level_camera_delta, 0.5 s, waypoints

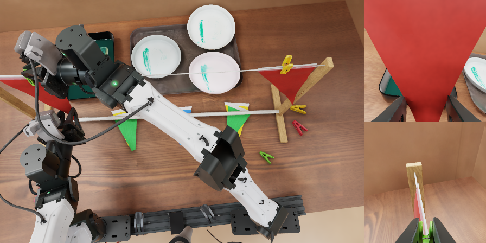R -342 507 286, -98 19 11, 12 4 99, 12. L -321 674 249, -7 22 97, 97 -20 12, 35. Camera 853, 0 95 32, 100 0 0

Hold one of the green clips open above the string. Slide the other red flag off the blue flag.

R500497500501500501488 L500500500500500500487
